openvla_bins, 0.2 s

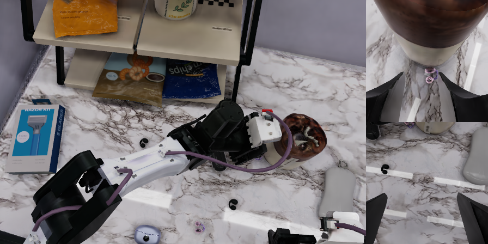R 235 225 594, 4 -53 85, 100 5 -2, 104. L 191 60 763, 88 6 46, 14 91 -38, 45. Camera 777, 0 -39 -92

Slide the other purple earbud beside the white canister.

128 128 128 128 128 128 255 128 128 128 128 128 128 112
